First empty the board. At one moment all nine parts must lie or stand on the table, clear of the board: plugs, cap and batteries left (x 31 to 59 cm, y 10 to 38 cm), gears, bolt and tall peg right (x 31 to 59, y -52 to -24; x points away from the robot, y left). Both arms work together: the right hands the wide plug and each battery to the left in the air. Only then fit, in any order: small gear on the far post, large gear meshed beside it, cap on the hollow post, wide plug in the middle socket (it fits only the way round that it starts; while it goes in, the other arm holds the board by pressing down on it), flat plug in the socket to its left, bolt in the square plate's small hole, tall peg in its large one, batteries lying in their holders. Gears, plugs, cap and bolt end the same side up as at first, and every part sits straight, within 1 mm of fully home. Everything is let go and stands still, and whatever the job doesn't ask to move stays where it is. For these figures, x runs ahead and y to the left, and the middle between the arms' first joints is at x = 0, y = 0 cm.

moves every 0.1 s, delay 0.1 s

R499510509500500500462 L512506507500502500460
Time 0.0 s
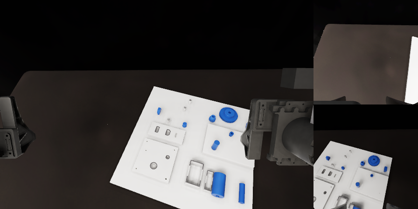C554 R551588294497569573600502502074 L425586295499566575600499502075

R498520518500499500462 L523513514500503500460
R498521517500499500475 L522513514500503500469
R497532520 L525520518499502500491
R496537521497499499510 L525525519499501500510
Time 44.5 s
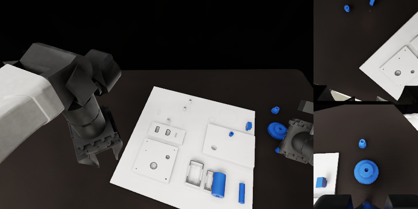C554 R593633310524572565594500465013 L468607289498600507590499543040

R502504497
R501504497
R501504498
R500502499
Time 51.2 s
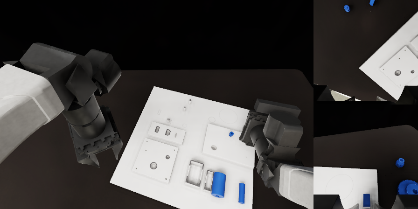C554 R573636327521549585597500476028 L468607289498600507590499543040

R500498502
R500498502
R500498502
hold
hold
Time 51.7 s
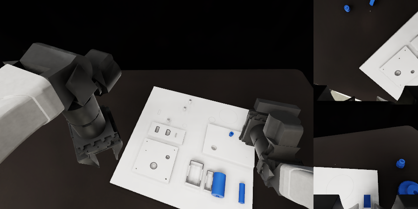C554 R573635328521549585597500477028 L468607289498600507590499543040

hold
hold
hold
R500501499499500500472
R500501499499500500472
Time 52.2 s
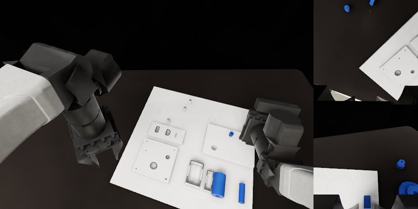C554 R573635328521549585597500477022 L468607289498600507590499543040

R500501499499500500486
R500501499499500500491
R499502499499500500491
R499502499499500500491
R500483501501500500491
R500465503503500500491
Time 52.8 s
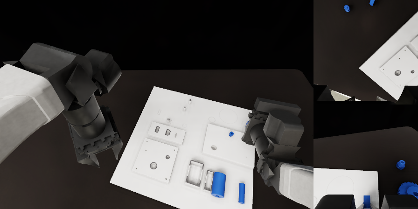C554 R573635328520549585597500477010 L468607289498600507590499543040

R499444503504497500491
R497425502506494500491
R484435496507490500491
R471458487505488500491
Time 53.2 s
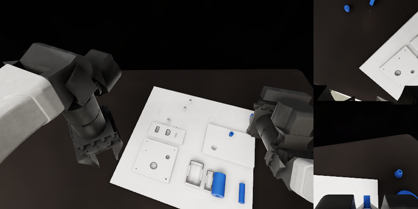C554 R573625329519548586598500478010 L468607289498600507590499543040

R459485478501486500491
R452506473497486500491
R450511472497486500491
R453507474499487500491
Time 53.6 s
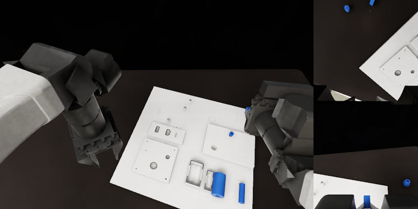C554 R562614326507543590600501491010 L468607289498600507590499543040

R466500480502491500491
R467496482503491501491
R465494482505491501491
R459494480505490501491
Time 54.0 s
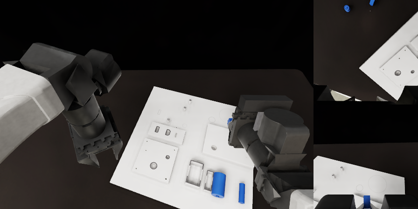C554 R550618319497545589600501502010 L468607289498600507590499543040

R466492484506492501491
R467492485506493501491
R467492485506493501491
R463494482506492501491
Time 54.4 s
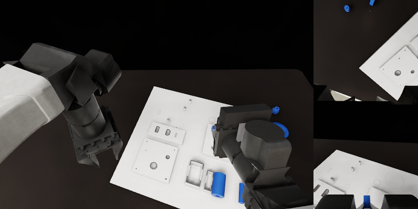C554 R538619314487545589599501514010 L468607289498600507590499543040

R469493485506493501491
R471492486506494502491
R470491486507495502491
R464491484507494502491
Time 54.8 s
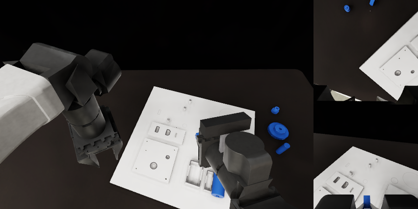C554 R527620309478544587597501524010 L468607289498600507590499543040

R470491486506495503491
R471491487506495503491
R471491486507495503491
R466492484507494503491
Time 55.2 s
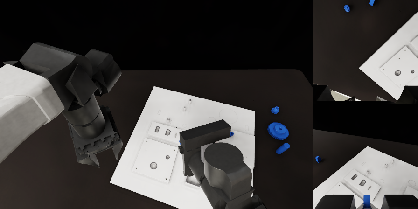C554 R515620304470542586594500533010 L468607289498600507590499543040

R471492486506495503491
R472492487506497503491
R471494488505498503491
R465497485504497503491
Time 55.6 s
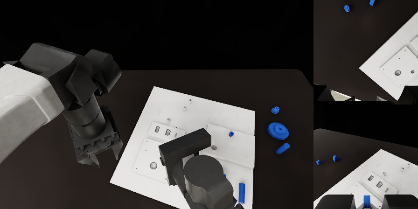C554 R504619299462538584591499542010 L468607289498600507590499543040

R472500487503498503491
R473501489502501503491
R471498491503503503491
R465497490503504503491
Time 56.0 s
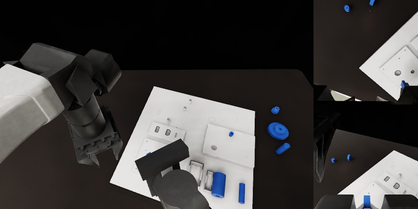C554 R493621294457538582588499547010 L468607289498600507590499543040

R470493493503504504491
R475490496504505505491
R479490498503506505491
R479493498503506504491
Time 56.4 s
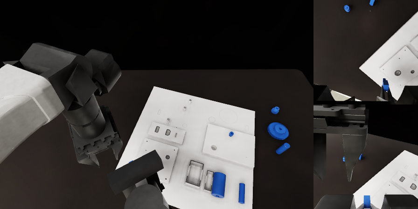C554 R483622290456538581588498548010 L468607289498600507590499543040

R479494496502504504491
R484495497502504503491
R492495500502505503491
R493495500502504503491
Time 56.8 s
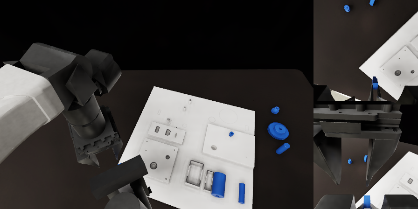C554 R476622288457537582588498547010 L468607289498600507590499543040

R493495499501504503491
R492495499501503503491
R491495498501503503491
R492497497501502502491
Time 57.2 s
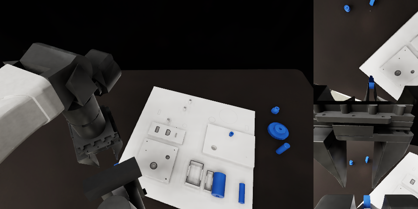C554 R473621288458536583589498546010 L468607289498600507590499543040

R492499497
R495499498
R498497500501502502491
R500496500501503502491
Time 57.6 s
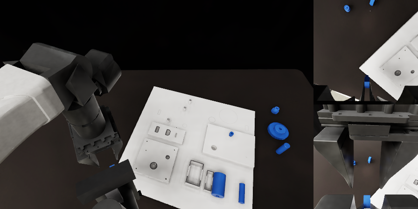C554 R471621287457536583589498546010 L468607289498600507590499543040

R500496501501503502491
R500496500500502502491
R499497500
R499497500
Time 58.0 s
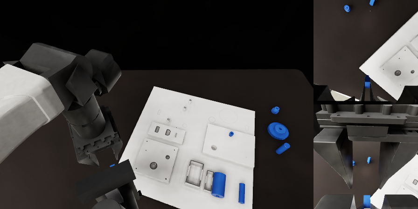C554 R471621287458535584589498545010 L468607289498600507590499543040

R500498500
hold
hold
hold
